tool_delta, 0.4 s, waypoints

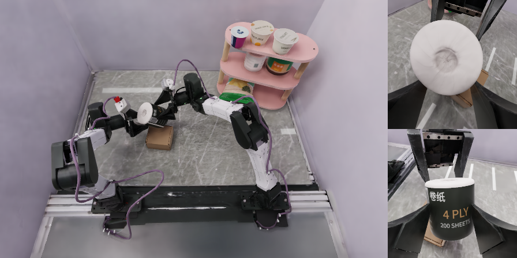R -139 765 546, -96 11 -25, -26 -3 97, 75. L -206 801 514, 87 17 47, 49 -12 -86, 74. Camera 949, 2 86 51, 100 -3 0

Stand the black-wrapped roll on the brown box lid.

R477470490499498507499 L519531502501505511499
